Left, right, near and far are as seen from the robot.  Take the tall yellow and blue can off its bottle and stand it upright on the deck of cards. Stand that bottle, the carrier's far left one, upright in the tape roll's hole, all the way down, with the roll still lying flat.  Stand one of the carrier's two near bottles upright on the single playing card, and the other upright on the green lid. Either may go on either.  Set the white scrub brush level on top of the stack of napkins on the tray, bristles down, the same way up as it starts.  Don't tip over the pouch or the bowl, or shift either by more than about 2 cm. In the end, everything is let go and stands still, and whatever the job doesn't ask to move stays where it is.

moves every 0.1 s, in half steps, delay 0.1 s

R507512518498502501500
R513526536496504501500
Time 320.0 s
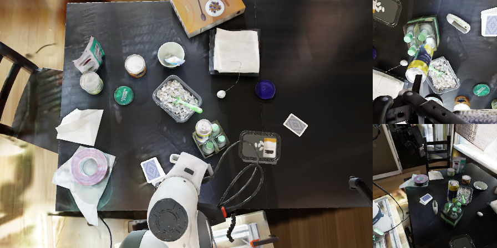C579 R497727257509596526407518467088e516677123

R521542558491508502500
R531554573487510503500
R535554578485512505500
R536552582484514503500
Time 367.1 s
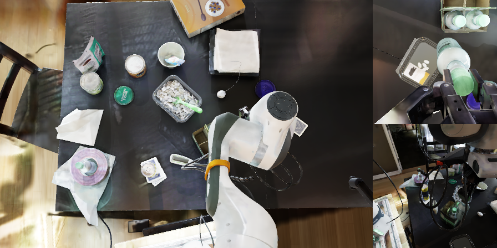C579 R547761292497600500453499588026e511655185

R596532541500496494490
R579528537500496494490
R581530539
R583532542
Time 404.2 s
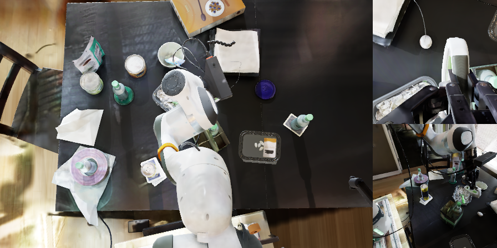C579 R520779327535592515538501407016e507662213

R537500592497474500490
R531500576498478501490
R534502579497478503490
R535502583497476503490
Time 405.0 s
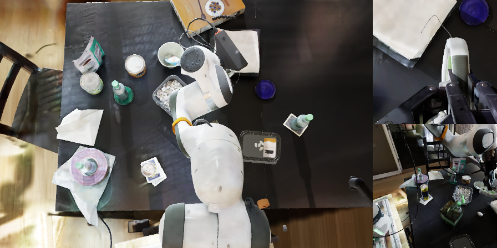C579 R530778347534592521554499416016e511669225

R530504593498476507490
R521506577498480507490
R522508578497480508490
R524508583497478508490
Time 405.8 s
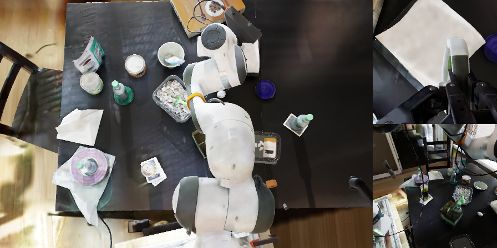C579 R541778369530591528570499428016e517681238

R530506587494476508490
R524506571494482508490
R524522571495480510490
R524536574495478510490
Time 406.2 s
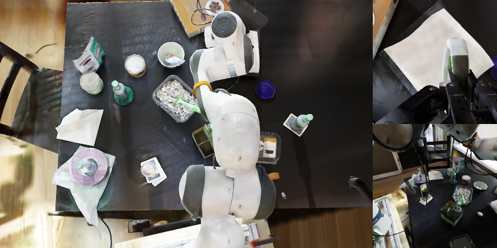C579 R546778381528591530577498436016e520691245

R525546576495476510490
R518568558495474510490
R510580539497476508490
R503582521497478508490
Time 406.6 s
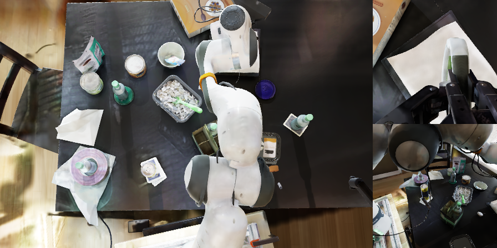C579 R549783389525591532582497443016e523701251

R499570517498480510490
R498546513501484510490
R499534511502486509490
R499528508502488509490
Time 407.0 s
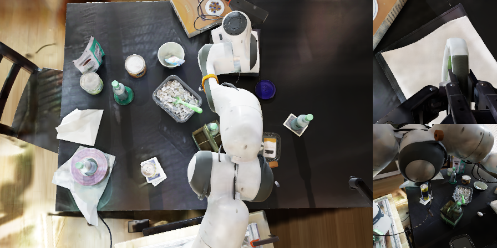C579 R550796391522592532587497451016e525709254

R498526507501490507490
R497524505501492507490
R497522505501492507490
R498520504501492507490e524520500
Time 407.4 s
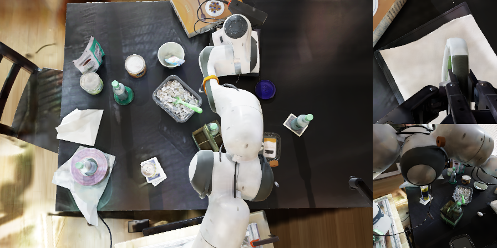C579 R550799391520592533588497453016e525711254

R498520504501492507490e526520499
R503518503501492507490
R505514503501496507490
R504508505501496504490
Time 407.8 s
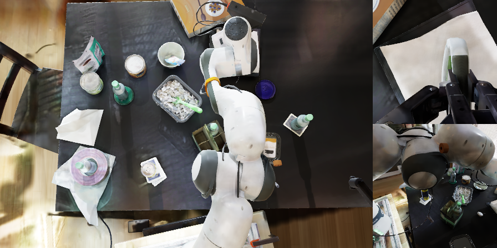C579 R549802391519593533590498456016e527713254

R502502506501496504490
R501500504501496504490
R501498504501496504490
hold
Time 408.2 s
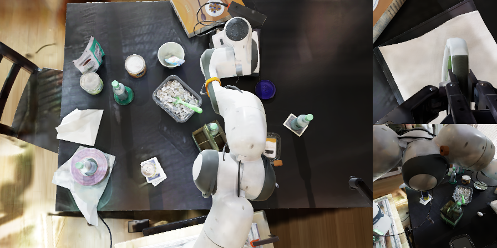C579 R550803391518593533590498456016e528714255

hold
hold
hold
hold
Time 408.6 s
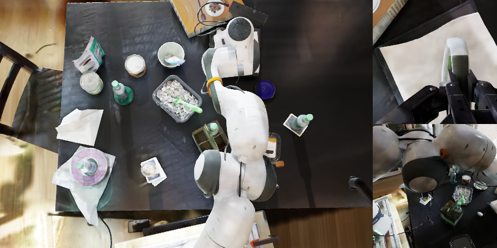C579 R550803392517593534590499457016e529715254

R497502500
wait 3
R499506498
R500512497
R500516494
R502514496
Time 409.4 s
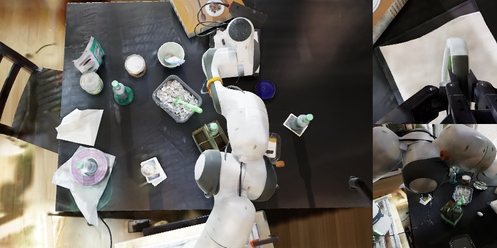C579 R550804392516593534590500457016e529715254

R502516496
R503516495
R503514495
R503510495
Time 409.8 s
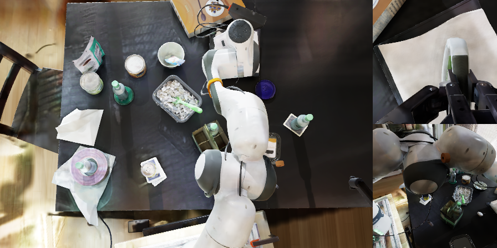C579 R550806392516593534591500457016e529716255

R505506496
R505502496
R505502496
R505502496
R503502495
R502502496
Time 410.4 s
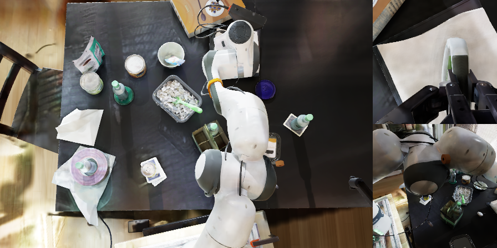C579 R550807392515593534591500457016e529717255

R500502494
R499502496
R496502495
R496502495
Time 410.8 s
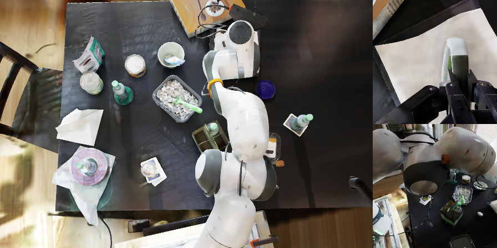C579 R551807392516593534590500457016e529717255

R497500497
R497500497
R497498497498502501532
R497498497498502501532
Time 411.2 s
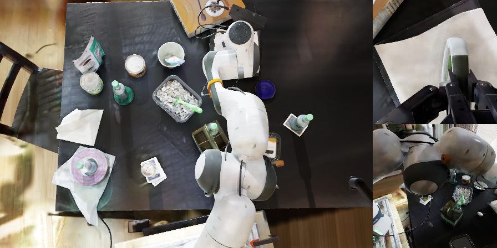C579 R550807391516593534591500458016e529717255

R497496497498502501532
R500494497500500500523
R500466497500500500514
R500438497500502500505
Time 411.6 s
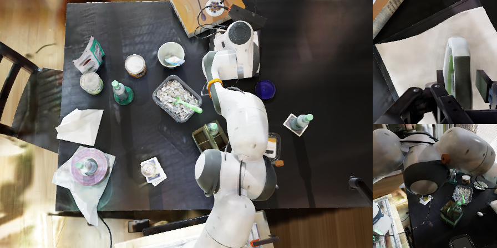C579 R550807391516593534591500458045e529716255

R495398485
R490370469
R485372458
R483386449494500502500e514400451
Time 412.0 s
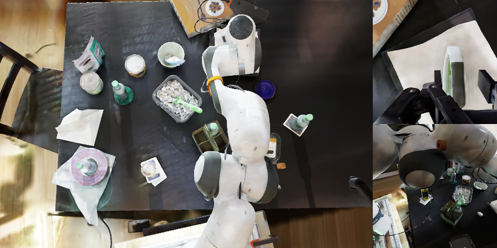C579 R550793392517592536590501457048e529709253

R486430454494500502500e516430463
R493468464493500501500
R502494475
R503506485
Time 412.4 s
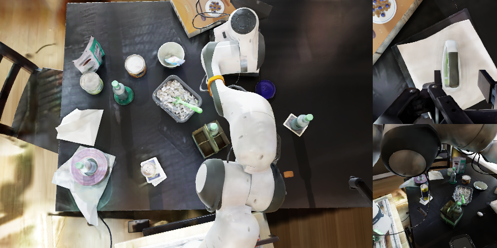C579 R547781388515593535590501457048e529699248

R503504492
R506498495
R506494498
R504494499
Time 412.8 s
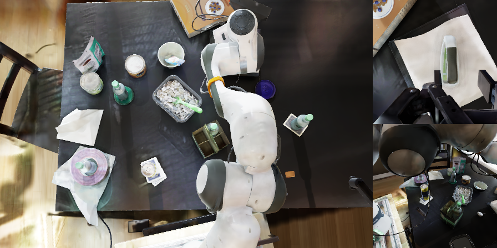C579 R547783386515593533590500457048e530698247

R503496500
hold
hold
hold
